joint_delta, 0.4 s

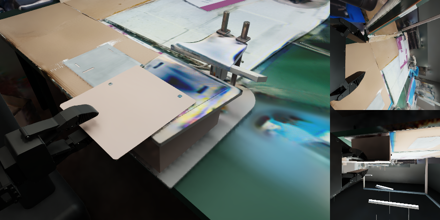R joints 108 -27 -40 -126 42 -9 -60, 118 -469 155, 100 -4 0, 0 0 100, 31. L joints 21 44 61 -141 35 78 -50, 370 435 211, 75 -31 -58, -40 -92 -2, 94. Camera -21 -803 501, 51 51 -69, 71 -71 0

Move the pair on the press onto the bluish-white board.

R471475506504494518521495
